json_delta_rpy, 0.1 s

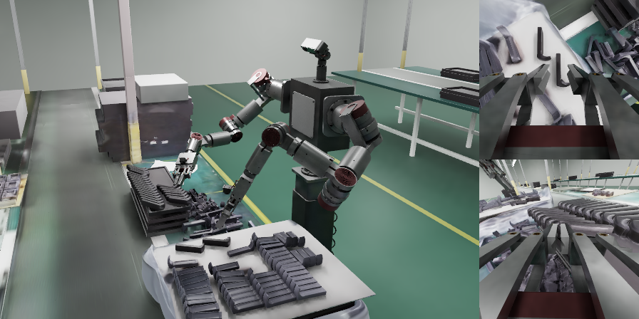R 591 -59 134, 46 83 -31, 85 -51 -10, 5. L 546 425 187, 41 -24 -88, -51 -86 0, 31. Camera 930 1680 888, -32 -88 -34, -94 34 0

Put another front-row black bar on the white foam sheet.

{"right": {"position": {"x": -0.1, "y": -0.8, "z": 6.0}, "rotation": {"roll": 0.1, "pitch": 0.2, "yaw": -0.1}, "grip": 0.00}, "left": {"grip": 0.39}}
